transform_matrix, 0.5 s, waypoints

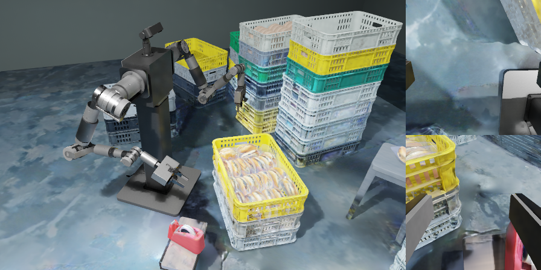R 377 -400 512, 90 -1 -44, -1 -100 0, 47. L 463 413 546, 4 -3 -100, -1 -100 3, 80. Camera 875 -1473 1618, -28 77 -56, 94 34 0
right matrix: 0.438 -0.015 0.899 0.377 -0.008 -1.000 -0.013 -0.400 0.899 -0.001 -0.438 0.512; gripper: 0.047
left matrix: 0.999 -0.010 0.035 0.463 -0.009 -1.000 -0.027 0.413 0.035 0.026 -0.999 0.546; gripper: 0.080

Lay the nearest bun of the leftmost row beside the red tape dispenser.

right matrix: 0.709 -0.382 0.593 0.432 -0.388 -0.913 -0.124 -0.236 0.588 -0.142 -0.796 0.506; gripper: 0.046
left matrix: 0.999 -0.010 0.034 0.463 -0.009 -1.000 -0.027 0.413 0.034 0.027 -0.999 0.546
